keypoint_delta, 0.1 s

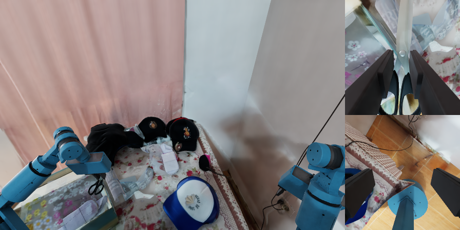R 421 585 331, 0 97 26, 73 17 -66, 72. L -328 627 471, 8 97 21, 100 -9 1, 19. Base. Camera 804, -1 54 84, 100 1 0

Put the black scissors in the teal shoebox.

R500500500500500500500500500 L465501470501500489540498499
